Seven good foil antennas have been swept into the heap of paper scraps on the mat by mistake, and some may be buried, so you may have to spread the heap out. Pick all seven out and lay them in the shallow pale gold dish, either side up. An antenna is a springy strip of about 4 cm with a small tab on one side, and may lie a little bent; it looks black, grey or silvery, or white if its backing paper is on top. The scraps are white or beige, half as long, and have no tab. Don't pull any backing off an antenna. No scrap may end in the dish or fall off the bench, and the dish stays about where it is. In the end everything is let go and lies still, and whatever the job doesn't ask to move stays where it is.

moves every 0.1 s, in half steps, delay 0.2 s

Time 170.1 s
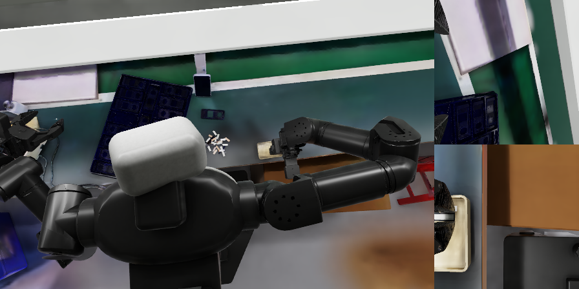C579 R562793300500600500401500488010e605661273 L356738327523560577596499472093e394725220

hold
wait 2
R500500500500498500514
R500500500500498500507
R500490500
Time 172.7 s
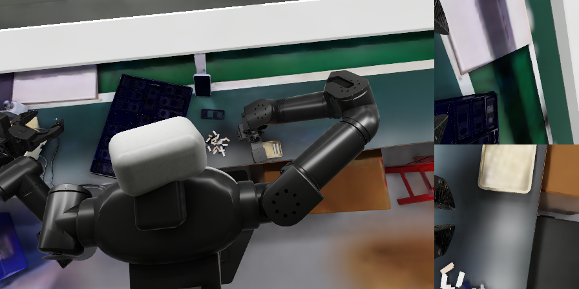C579 R524791315502600503404503472017e581662307 L356738327523560577596499472093e394725220

R407506470498492504500e430522537
R446504476498494502500e458514520
R477502488e483508508
R496502498
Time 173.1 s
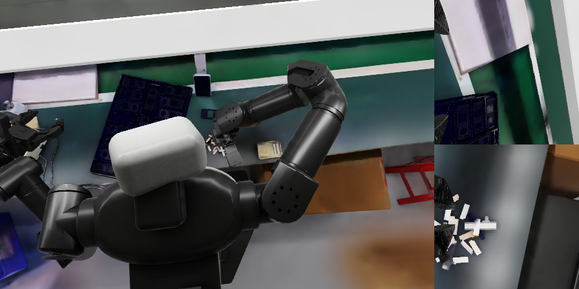C579 R504792310500600501406500466017e567666316 L356738327523560577596499472093e394725220

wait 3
R502504496
R503508492
R503510492
R505508490
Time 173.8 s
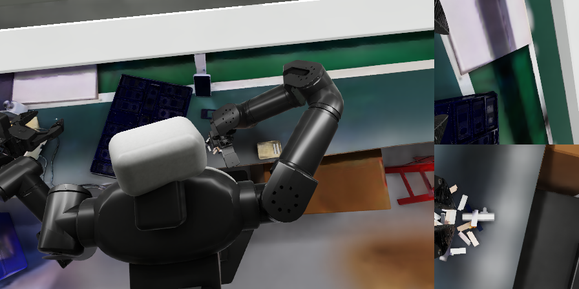C579 R504792309500600501406500466017e565667317 L356738327523560577596499472093e394725220

R503508492
R503508492
R503508492
R503506494
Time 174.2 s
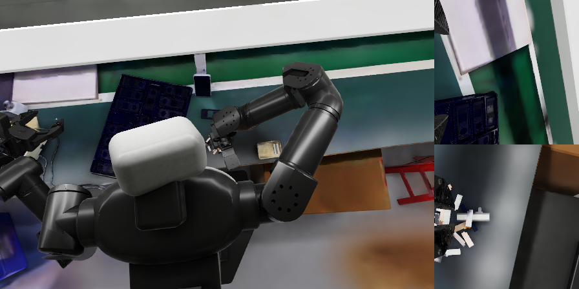C579 R505794307500600500406500466017e565668317 L356738327523560577596499472093e394725220

R502506496
R500508498
R500510500
R502510500
